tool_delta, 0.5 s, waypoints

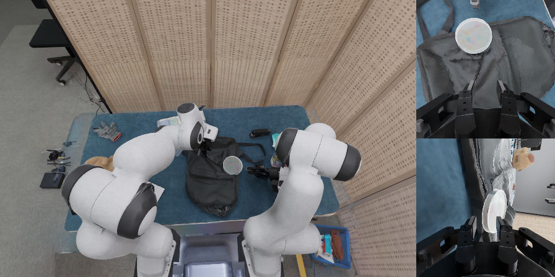R 226 1092 445, -88 38 30, -36 -93 12, 32. L -5 963 492, 25 97 -8, -33 0 -95, 34. Camera 1160, 0 86 51, 100 0 0

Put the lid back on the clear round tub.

R497500537500500500500 L500500500500500500499
